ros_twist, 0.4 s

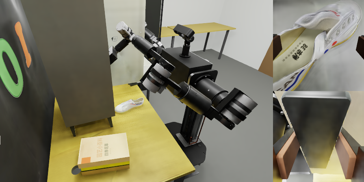R 175 -391 549, 2 82 -57, 100 -2 0, 30. L 563 -119 438, 75 -17 -64, -23 -97 -1, 73. Camera 634 813 883, -28 -77 -56, -94 34 0

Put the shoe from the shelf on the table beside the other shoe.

right_twist: {linear: {x: 0.000, y: 0.000, z: 0.000}, angular: {x: 0.00, y: 0.00, z: 0.00}}
right_gripper: {position: 0.025}
left_twist: {linear: {x: 0.022, y: -0.006, z: -0.072}, angular: {x: 0.00, y: 0.00, z: 0.00}}
left_gripper: {position: 0.074}
